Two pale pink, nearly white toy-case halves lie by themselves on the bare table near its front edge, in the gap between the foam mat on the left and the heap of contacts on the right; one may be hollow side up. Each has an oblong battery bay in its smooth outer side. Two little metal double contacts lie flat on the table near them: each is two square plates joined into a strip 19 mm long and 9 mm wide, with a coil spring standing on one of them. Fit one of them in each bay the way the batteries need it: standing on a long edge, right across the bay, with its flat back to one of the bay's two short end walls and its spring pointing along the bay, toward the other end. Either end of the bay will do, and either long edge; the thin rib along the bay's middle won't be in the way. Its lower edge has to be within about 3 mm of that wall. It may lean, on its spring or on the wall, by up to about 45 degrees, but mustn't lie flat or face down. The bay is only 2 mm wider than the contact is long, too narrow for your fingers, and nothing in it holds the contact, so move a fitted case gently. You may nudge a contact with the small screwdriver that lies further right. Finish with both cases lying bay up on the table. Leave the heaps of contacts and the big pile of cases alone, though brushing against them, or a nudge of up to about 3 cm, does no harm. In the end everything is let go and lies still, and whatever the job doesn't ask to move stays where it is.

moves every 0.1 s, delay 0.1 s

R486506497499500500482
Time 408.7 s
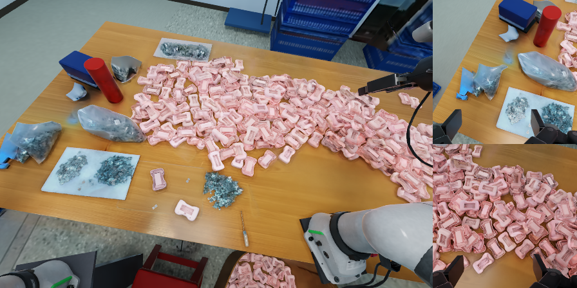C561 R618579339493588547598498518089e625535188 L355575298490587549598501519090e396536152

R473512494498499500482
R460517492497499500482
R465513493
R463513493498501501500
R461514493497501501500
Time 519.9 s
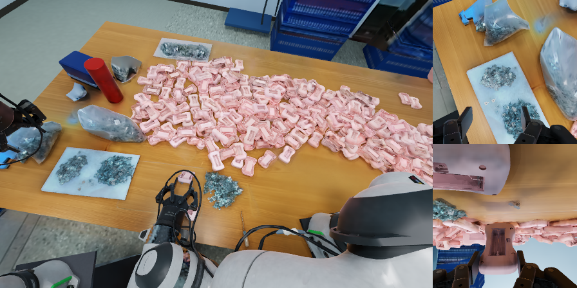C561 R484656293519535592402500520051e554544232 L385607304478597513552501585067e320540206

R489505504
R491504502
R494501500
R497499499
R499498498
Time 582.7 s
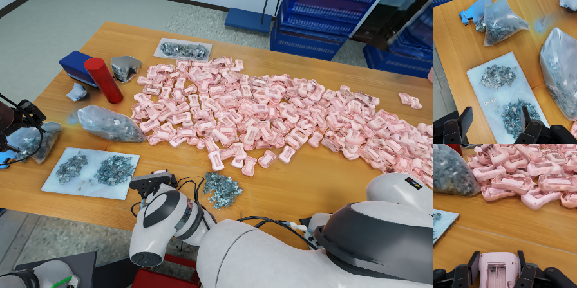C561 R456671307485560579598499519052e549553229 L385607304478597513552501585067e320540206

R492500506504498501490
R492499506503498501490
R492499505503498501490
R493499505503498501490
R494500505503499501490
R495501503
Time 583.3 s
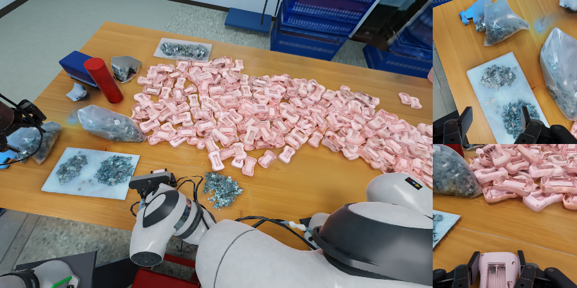C561 R455670308484559580598499520052e549554229 L385607304478597513552501585067e320540206

R497501501
hold
hold
hold
hold
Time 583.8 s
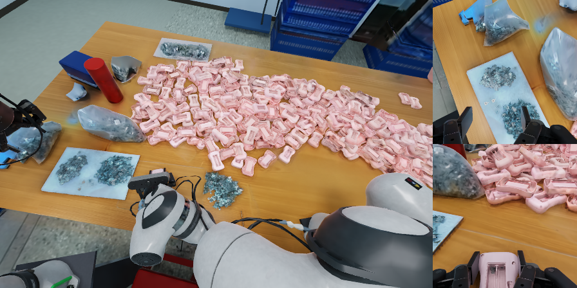C561 R454671308484557580598499520052e548555228 L385607304478597513552501585067e320540206

hold
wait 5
R502500499499500500514
R502500499499500500514
R502500499499500500514
R502500499499500500507
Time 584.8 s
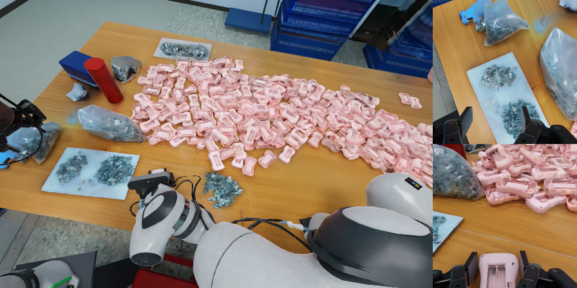C561 R454671308484557580598500520062e548555228 L385607304478597513552501585067e320540206

hold
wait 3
R502501499
hold
hold
R501494496
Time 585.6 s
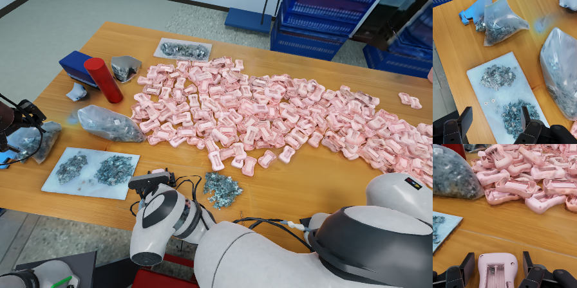C561 R454671308484558580598500520065e549555228 L385607304478597513552501585067e320540206

R501488493
R503483486
R505479481
R506484484
R506489489
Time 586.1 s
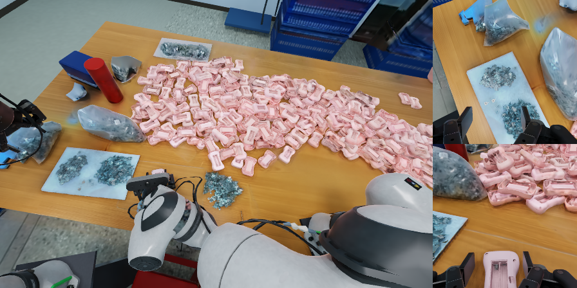C561 R454667305482559579598501521065e550552228 L385607304478597513552501585067e320540206

R505495496
R504498500502501498500
R503499502502501498500
R502498502
hold
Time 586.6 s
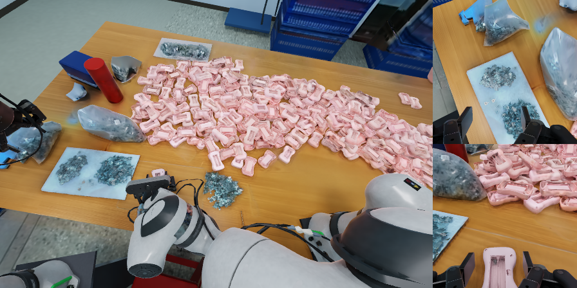C561 R455665303483558579598501520065e552549227 L385607304478597513552501585067e320540206

hold
R498499499
R497499499
R497499499
R497499500
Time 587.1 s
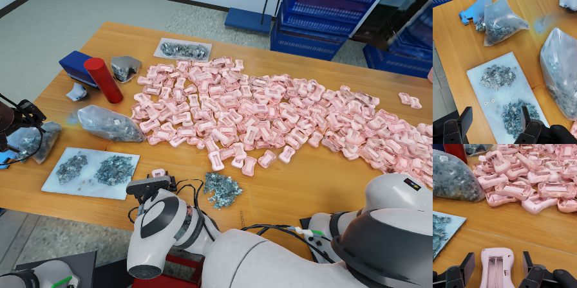C561 R456665303484558580598500520065e552549227 L385607304478597513552501585067e320540206

R497499500
R497500500
hold
hold
hold
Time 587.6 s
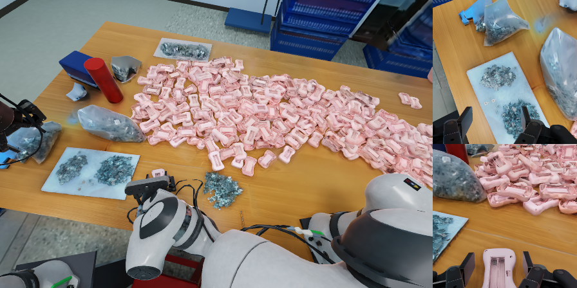C561 R455664303484557580598499520065e552549227 L385607304478597513552501585067e320540206

R500502501
R500502501
R502484491
R504466481
R508455465
R513450452
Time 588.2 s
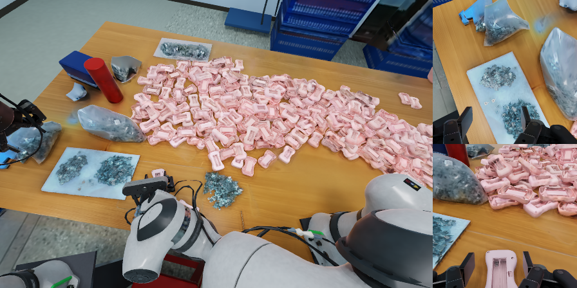C561 R454658300484557581598500520065e554546226 L385607304478597513552501585067e320540206

R518461453
R521475462
R520487474
R518494484
R515497489
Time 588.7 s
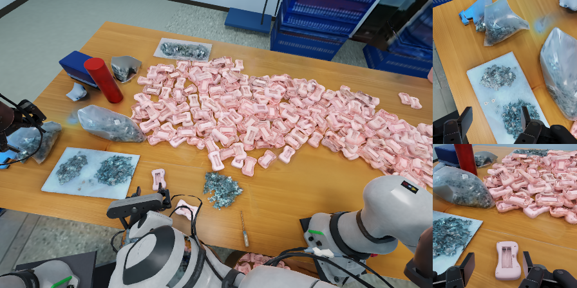C561 R456647286483557581598500520065e561538223 L385607304478597513552501585067e320540206

R513497491
R512496490
R512495489
R512494489
R512495490
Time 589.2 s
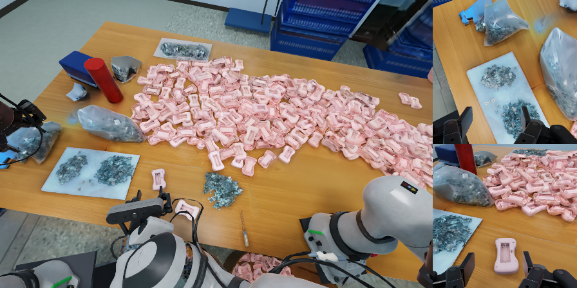C561 R457646283484557581598500520065e563537222 L385607304478597513552501585067e320540206

R511496493
R511498495
R510499497
R510500498
R510500498
R510500498
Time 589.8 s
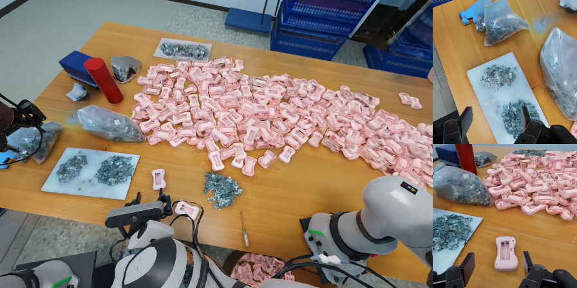C561 R457645281484557581598500520065e564536222 L385607304478597513552501585067e320540206

R508499498
R506498498
R503498499
hold
hold
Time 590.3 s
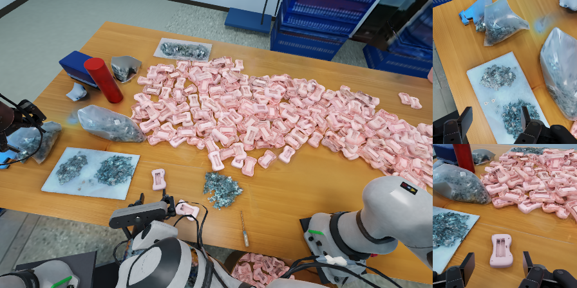C561 R460645280484558580598499520065e565534222 L385607304478597513552501585067e320540206

R498500502
R497501502
R497501501
R497501501
R497501500
R497501500
R497501500
R497501500
R497501501
R498501501
R498501501
R498501500
R498500500
